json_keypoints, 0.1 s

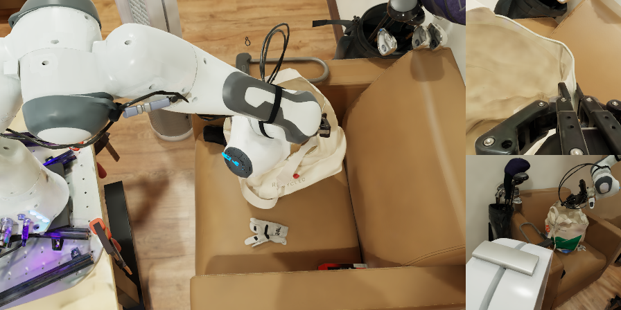R 724 -22 166, 76 42 -49, 63 -68 38, 8. Camera 360 -536 1112, 12 45 -89, 96 -28 -1
{"arm": {"points": [632.7, -73.1, 224.9, 715.0, -12.5, 160.3, 732.7, -31.9, 171.0]}}

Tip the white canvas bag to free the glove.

{"arm": {"points": [666.1, -82.4, 191.1, 747.0, -19.6, 127.8, 759.2, -35.0, 131.2]}}
